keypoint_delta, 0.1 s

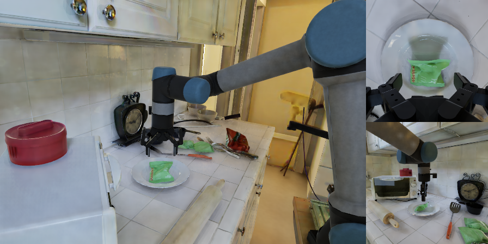R -54 371 759, 1 100 0, 99 -1 17, 85. Camera 461, 2 31 95, 100 -6 0

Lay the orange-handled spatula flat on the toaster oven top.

R499494500495499500504500502
